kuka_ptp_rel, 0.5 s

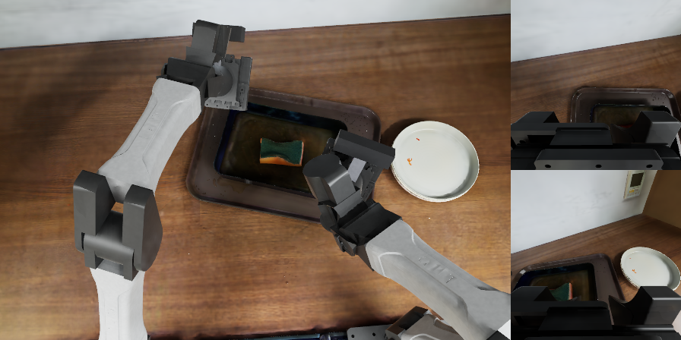R joints 30 76 38 -5 44 38, 326 -171 115, 81 -33 -49, -42 -90 -8, 55. L joints -21 127 112 -40 3 -8, 492 40 115, 51 -26 -82, -29 -95 12, 56. Camera 37 10 884, 36 -1 -93, -8 -100 -2

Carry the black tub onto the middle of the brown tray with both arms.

R: PTP_REL {A1 0.01, A2 -0.10, A3 -0.07, A4 -0.01, A5 0.02, A6 0.02}
R: GRIP(55.0)
L: PTP_REL {A1 0.07, A2 0.18, A3 0.19, A4 -0.18, A5 0.02, A6 0.05}
L: GRIP(56.3)
